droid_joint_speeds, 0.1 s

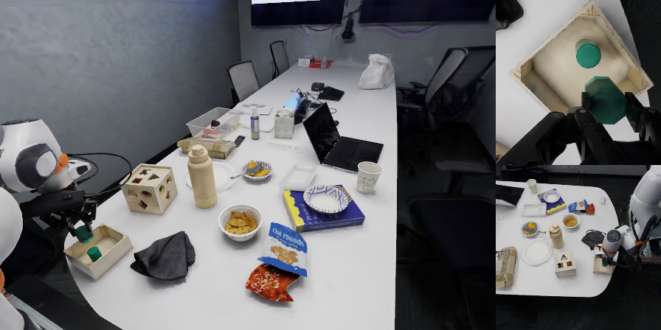R joints 53 13 -7 -157 9 170 -10, 278 270 122, -1 0 -100, -72 70 1, 38. Camera 27 -412 649, 76 37 -53, 41 -91 -4

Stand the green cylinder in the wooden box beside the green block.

[-0.03, 0.09, 0.07, 0.02, 0.04, 0.08, 0.00, 1.00]
